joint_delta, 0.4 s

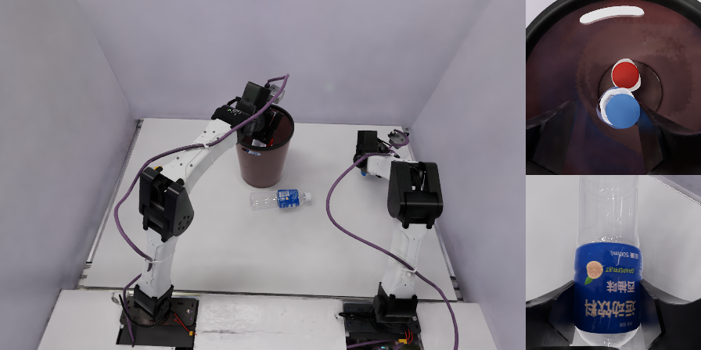R joints 1 128 84 -1 46 36, 527 -407 35, 49 -71 -50, -82 -57 0, 55. L joints -30 122 121 -41 -9 4, 501 50 222, 72 -24 -65, -43 -89 -15, 66. Camera -125 29 874, 57 0 -82, 3 -100 1

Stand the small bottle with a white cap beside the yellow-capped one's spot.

R500480510470500501482 L497508541481499497499
